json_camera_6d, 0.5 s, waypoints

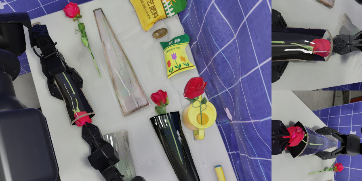R -175 133 1075, -51 -62 60, 81 -57 11, 5. L -241 10 1105, 28 69 67, -89 45 -9, 65. Camera 1106, 0 -19 -98
{"right": {"position": [-0.175, 0.133, 1.075], "rotation": [-0.272, -0.543, -0.795, 0.814, -0.570, 0.111], "gripper": 0.005}, "left": {"position": [-0.241, 0.010, 1.105], "rotation": [0.362, 0.568, -0.739, -0.890, 0.446, -0.094], "gripper": 0.065}}

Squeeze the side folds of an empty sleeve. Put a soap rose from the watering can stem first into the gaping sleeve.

{"right": {"position": [-0.201, 0.086, 1.079], "rotation": [-0.243, -0.558, -0.794, 0.855, -0.510, 0.096], "gripper": 0.003}, "left": {"position": [-0.241, 0.009, 1.105], "rotation": [0.362, 0.568, -0.739, -0.890, 0.445, -0.094], "gripper": 0.059}}
